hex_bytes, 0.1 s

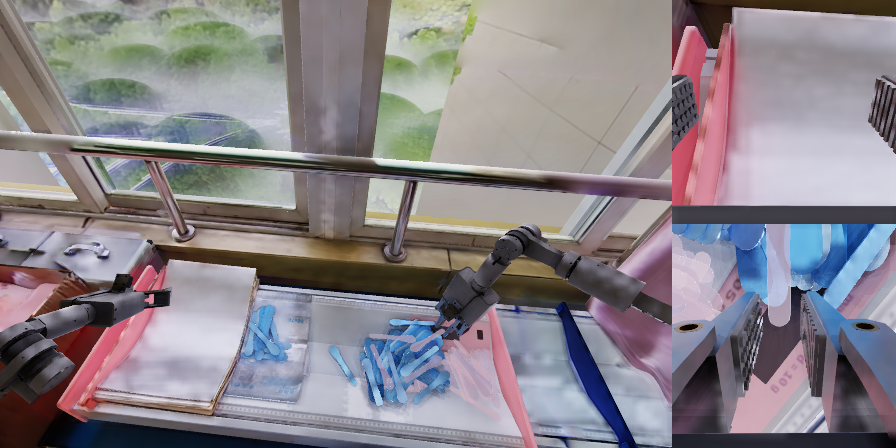R 306 771 423, -12 99 3, -51 -8 85, 20. L -420 647 439, 2 69 72, 100 1 -4, 81. Base. Camera 808, 2 69 72, 100 -3 0

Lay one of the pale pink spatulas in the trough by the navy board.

804806814800800800B9D800800800800800800000800800800
